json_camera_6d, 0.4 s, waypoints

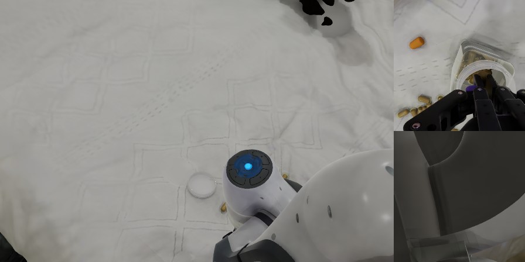R 121 226 989, 13 50 85, -88 46 -13, 9. Camera 1011, 0 -61 -79
{"arm": {"position": [0.121, 0.226, 0.989], "rotation": [0.462, 0.731, -0.502, -0.877, 0.462, -0.135], "gripper": 0.009}}

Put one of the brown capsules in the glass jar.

{"arm": {"position": [0.120, 0.223, 0.980], "rotation": [0.470, 0.728, -0.499, -0.873, 0.468, -0.139], "gripper": 0.024}}
